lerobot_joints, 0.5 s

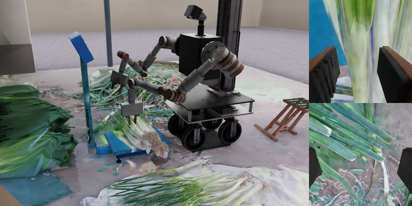R joints -79 51 103 -120 40 115 -20, 464 -457 357, 31 -2 -95, 62 -76 22, 72. L joints -131 -109 144 -55 -24 92 22, 459 16 257, 0 -2 -100, -100 -2 1, 34. Camera 891 1684 1024, -32 -88 -34, -94 34 0
{"right_j1.pos": -79.3, "right_j2.pos": 51.4, "right_j3.pos": 103.1, "right_j4.pos": -120.1, "right_j5.pos": 39.8, "right_j6.pos": 114.5, "right_j7.pos": -20.1, "right_grip.pos": 100, "left_j1.pos": -131.3, "left_j2.pos": -109.1, "left_j3.pos": 143.9, "left_j4.pos": -55.4, "left_j5.pos": -24.2, "left_j6.pos": 91.9, "left_j7.pos": 22.1, "left_grip.pos": 47}

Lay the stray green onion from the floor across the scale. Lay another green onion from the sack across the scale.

{"right_j1.pos": -79.2, "right_j2.pos": 50.6, "right_j3.pos": 102.4, "right_j4.pos": -120.0, "right_j5.pos": 40.6, "right_j6.pos": 114.0, "right_j7.pos": -19.0, "right_grip.pos": 99, "left_j1.pos": -128.0, "left_j2.pos": -96.9, "left_j3.pos": 142.2, "left_j4.pos": -84.8, "left_j5.pos": -28.1, "left_j6.pos": 109.3, "left_j7.pos": 5.9, "left_grip.pos": 64}
